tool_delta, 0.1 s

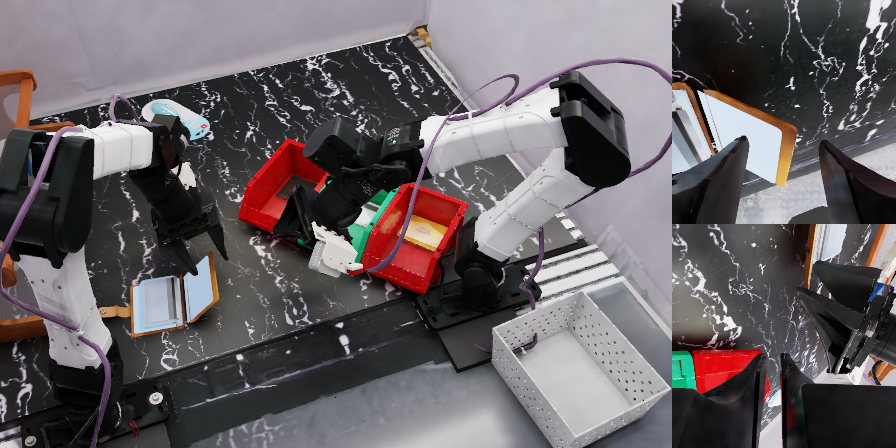R -78 829 746, -67 72 -18, -70 -69 -19, 10. L -207 898 754, 31 95 4, 91 -31 28, 50. Camera 964, 0 74 68, 100 0 0

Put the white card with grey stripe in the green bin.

R500500500500500500499 L507509496498504501501
